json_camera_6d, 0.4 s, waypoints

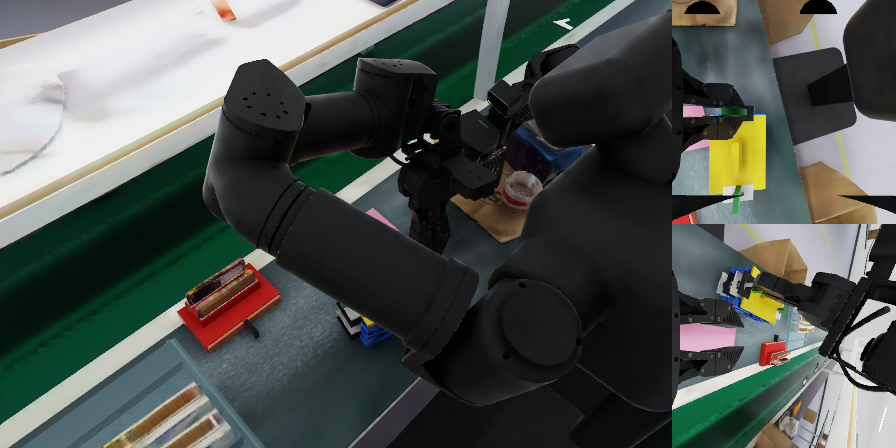R 147 -63 955, -74 67 1, -63 -71 31, 29. L 160 49 895, 11 79 60, -88 36 -31, 9. Camera 862, 0 -64 -77
{"right": {"position": [0.147, -0.063, 0.955], "rotation": [-0.215, -0.230, -0.949, -0.632, -0.708, 0.315], "gripper": 0.029}, "left": {"position": [0.160, 0.049, 0.895], "rotation": [0.465, 0.495, -0.734, -0.878, 0.362, -0.313], "gripper": 0.009}}

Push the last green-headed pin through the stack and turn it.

{"right": {"position": [0.147, -0.063, 0.955], "rotation": [-0.210, -0.228, -0.951, -0.638, -0.705, 0.310], "gripper": 0.030}, "left": {"position": [0.160, 0.057, 0.905], "rotation": [0.461, 0.485, -0.743, -0.879, 0.364, -0.308], "gripper": 0.000}}
